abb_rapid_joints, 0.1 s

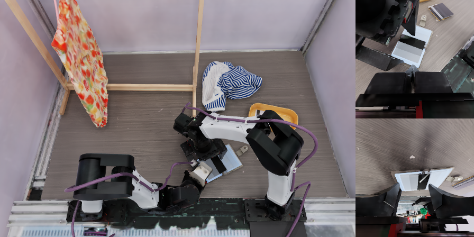R joints 52 108 67 -53 8 25, 176 -92 25, 6 -14 -99, 44 -88 15, 87. L joints -88 106 30 43 -40 -24, 110 -68 19, 66 -62 -42, -67 -74 5, 0. Camera -172 0 960, 50 2 -87, 0 -100 -3
T_ROB_R: MoveAbsJ [51.5,107.7,66.5,-52.8,8.2,25.4], vmax, fine, tool0;
T_ROB_R: g_MoveTo 86.8;
T_ROB_L: MoveAbsJ [-87.9,106.2,30.4,43.4,-39.9,-24.4], vmax, fine, tool0;
T_ROB_L: g_MoveTo 0.0;

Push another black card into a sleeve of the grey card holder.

T_ROB_R: MoveAbsJ [51.3,107.1,65.8,-52.4,7.9,25.4], vmax, fine, tool0;
T_ROB_R: g_MoveTo 87.4;
T_ROB_L: MoveAbsJ [-87.8,106.6,30.3,40.5,-38.5,-24.3], vmax, fine, tool0;
